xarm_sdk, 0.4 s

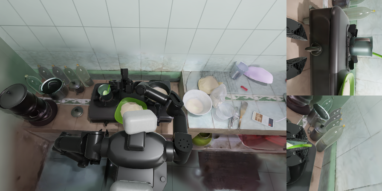R 548 271 355, 50 70 -51, 50 -71 -49, 11. L 207 320 109, 97 0 -26, 0 -100 0, 38. Camera -128 -41 1395, 47 3 -88, 6 -100 0
right.set_servo_cartesian([547.8, 270.9, 355.4, -136.0, -45.0, 1.0])
right.set_gripper_position(103)
left.set_servo_cartesian([206.8, 319.9, 108.7, 179.3, -74.9, 0.6])
left.set_gripper_position(352)

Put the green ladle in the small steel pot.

right.set_servo_cartesian([547.8, 271.5, 355.4, -136.1, -44.9, 1.0])
right.set_gripper_position(411)
left.set_servo_cartesian([206.7, 319.8, 108.6, 179.4, -74.9, 0.6])
